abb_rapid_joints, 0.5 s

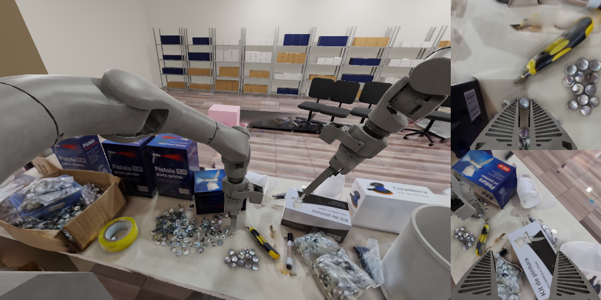R joints 3 -82 -80 -119 80 -76 14, 246 -292 223, 26 22 -94, 64 -77 0, 119. L joints -8 3 124 -76 -59 50 -36, 236 -14 15, 0 0 -100, -100 9 0, 19. Base. Camera -229 25 635, 86 -1 -51, 0 -100 1
T_ROB_R: MoveAbsJ [3.3,-82.4,-80.2,-118.9,80.1,-76.1,14.2], vmax, fine, tool0;
T_ROB_R: g_MoveTo 119.2;
T_ROB_L: MoveAbsJ [-8.1,3.0,123.8,-76.0,-58.5,49.6,-35.6], vmax, fine, tool0;
T_ROB_L: g_MoveTo 19.3;
Set_base [0.0,0.0,0.0];

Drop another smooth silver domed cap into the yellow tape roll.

T_ROB_L: MoveAbsJ [-16.3,12.2,124.0,-88.6,-60.4,51.0,-35.8], vmax, fine, tool0;
T_ROB_L: g_MoveTo 14.9;
